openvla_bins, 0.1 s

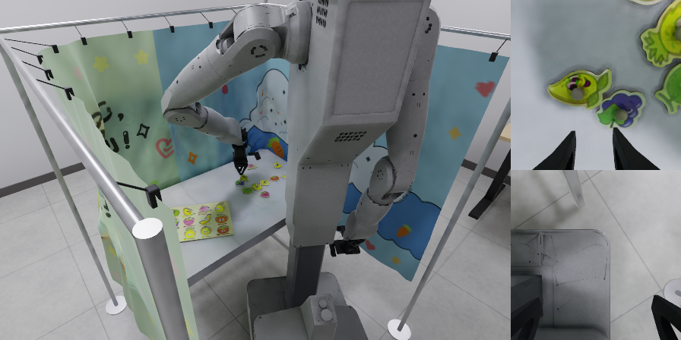R 417 402 1499, -5 54 84, 99 -6 10, 89. L -78 8 1601, 0 83 56, 16 55 -82, 30. Base. Head 17 69. Camera 968, 0 -83 -56

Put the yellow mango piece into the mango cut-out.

128 128 128 128 128 128 252 128 129 130 128 128 128 90 128 128 128 128 128
